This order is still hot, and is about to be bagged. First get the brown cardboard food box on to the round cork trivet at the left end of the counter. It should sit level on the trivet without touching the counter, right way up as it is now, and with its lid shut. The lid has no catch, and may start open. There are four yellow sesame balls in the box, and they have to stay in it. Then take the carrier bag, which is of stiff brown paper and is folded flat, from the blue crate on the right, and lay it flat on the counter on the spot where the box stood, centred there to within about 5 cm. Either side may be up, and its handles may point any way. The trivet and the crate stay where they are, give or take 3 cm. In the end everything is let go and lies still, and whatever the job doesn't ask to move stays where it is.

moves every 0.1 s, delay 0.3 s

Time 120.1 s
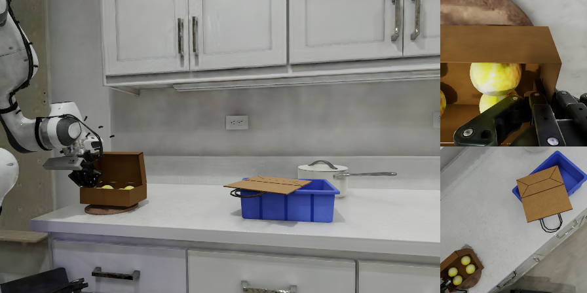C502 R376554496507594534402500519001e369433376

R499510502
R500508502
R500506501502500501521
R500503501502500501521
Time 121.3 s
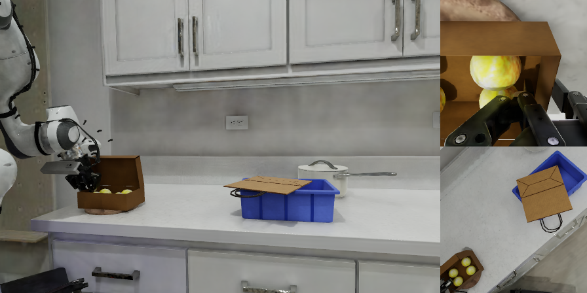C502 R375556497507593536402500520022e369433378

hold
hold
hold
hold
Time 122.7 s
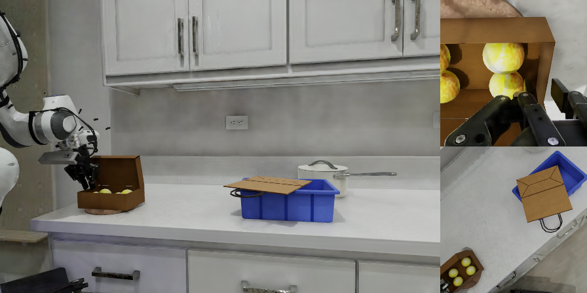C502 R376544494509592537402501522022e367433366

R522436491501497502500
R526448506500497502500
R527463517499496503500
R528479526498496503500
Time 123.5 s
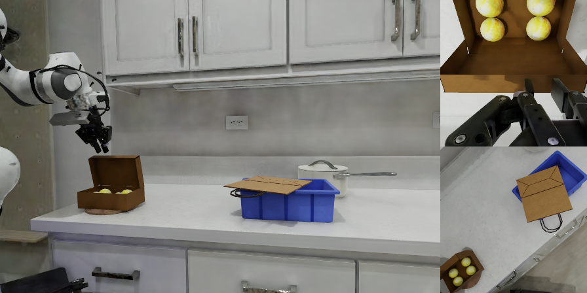C502 R392513494512589544403502522022e366436351

R520499531497496502500
R514514526498496502500
R507527521498496501500
R503527515499497501500
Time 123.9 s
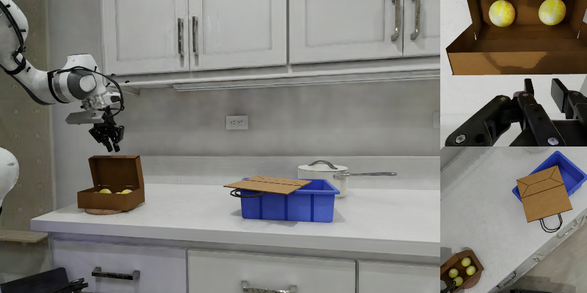C502 R400513503511590542403501523022e369434360

R498523496499497501500
R494517478500497500500
R492510472500497500500
R490511464501497500500
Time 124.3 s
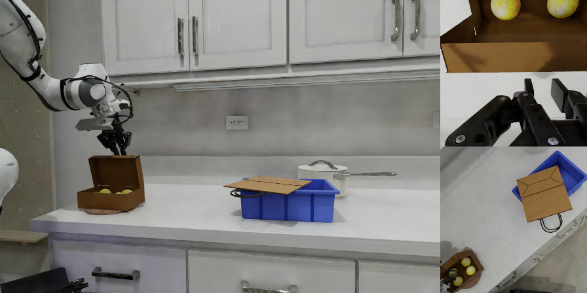C502 R402521507509591540403500522022e371433367

R488513458501497500500
R487517455501497500500
R487526456501497501500
R487531461501497501500
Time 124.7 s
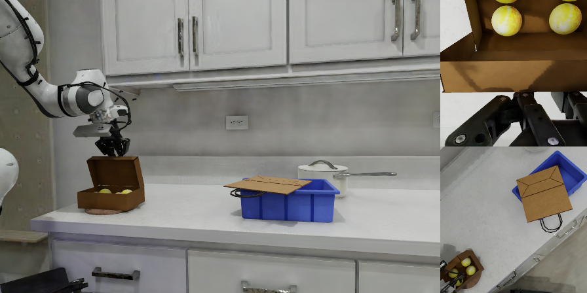C502 R401525500510591540403501522022e370433364

R487532467501497501500
R488523476502497502500
R488519483502497502500
R489516488502497502500
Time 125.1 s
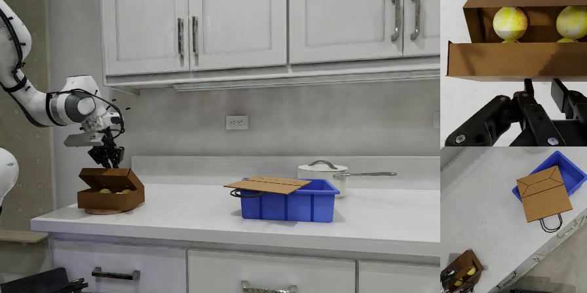C502 R400535490511591539403502522022e368434358

R490515490501497502500
R491514492501497502500
R491512494501497502500
R491511496501497502500
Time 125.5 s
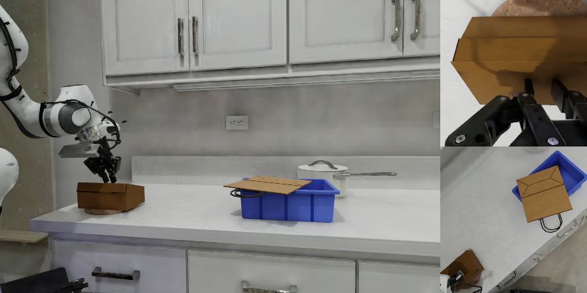C502 R399541486511591540403502522022e368434357

R492511498501497502500
R492511499500497502500
R492511500500497502500
R492510501500497502500
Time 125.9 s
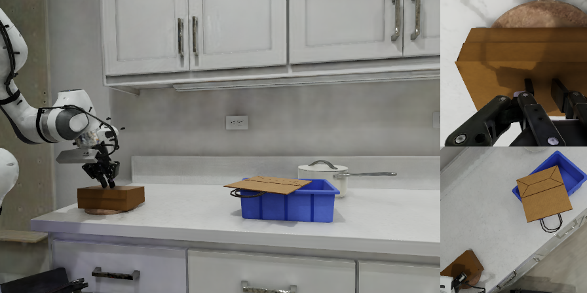C502 R398545484511591540402502522022e368434358

R493507501500497502500
R493507500500497502500
R493507499500498502500
R493507499499498503500
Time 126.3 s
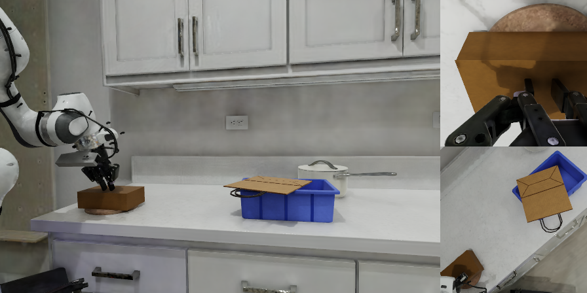C502 R398546484511591541402502522022e368434359

R493507499499498503500
R493507499499498503500
R493506499499498502500
R493506499
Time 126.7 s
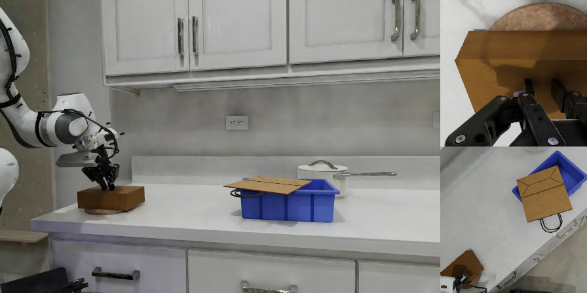C502 R398546484511590542402502522022e368434359

R494506498
R495506498
R496506497
R497506497
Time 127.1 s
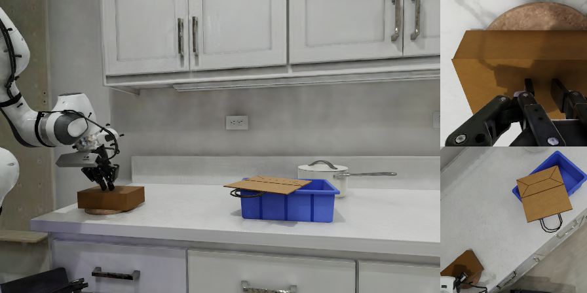C502 R397546484510590542402501520022e369434359

R497506497
R497506497
R497506497
R497506497
R497506497
R497506497
R497506497
R504490495
R510475493
R523468489496501502523
R535462486495503502523
R543458485496504502520
R535464488497503501511
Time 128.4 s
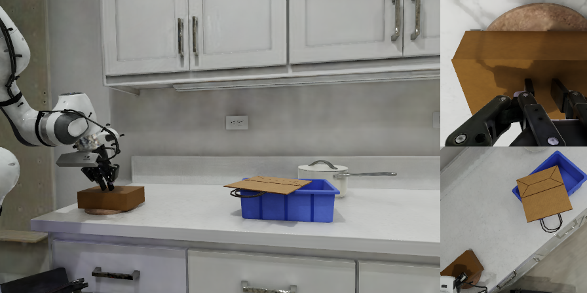C502 R398546484509591541402500520024e369434358

R539470486496504501500
R542475484495504501500
R549477482494505502500
R543479485495504501500
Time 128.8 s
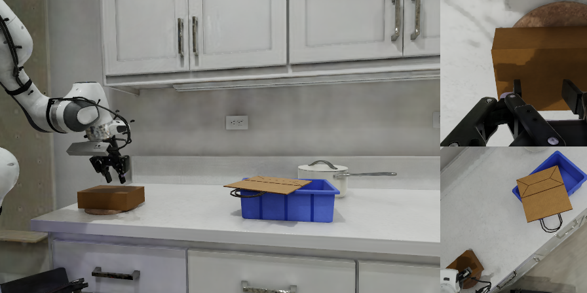C502 R408539481507593536403498523045e369435354

R545480485494505501500
R547481485493505501500
R552481484492505501500
R546482487493504500500
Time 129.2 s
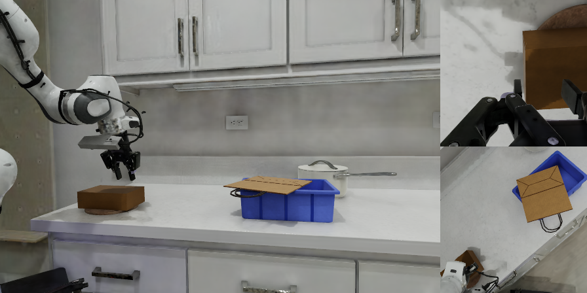C502 R419536477505595532404496527045e370435355

R548483486493504500500
R550484484492505500500
R556483482492505500500
R548483484493505499500
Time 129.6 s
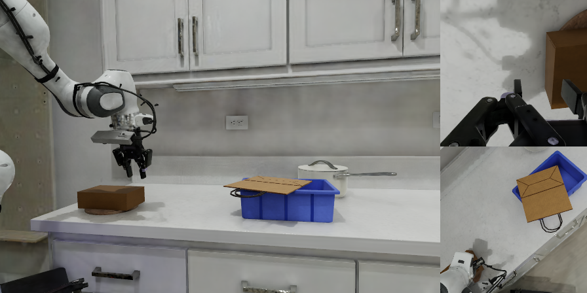C502 R429534474503596527405495531045e372434358

R550483483492505500500
R551484482492505500500
R556483480491505500500
R548484482492504500500
